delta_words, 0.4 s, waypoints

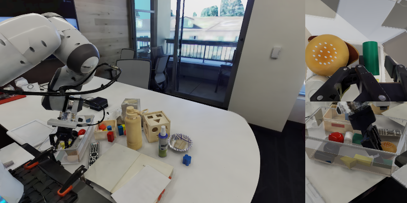R -508 612 639, -15 82 -55, -97 -24 -9, 40. Camera 653, 0 44 90, 100 1 0

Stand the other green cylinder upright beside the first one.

R left 2 down 12 away 9 tipaway 1 close 40
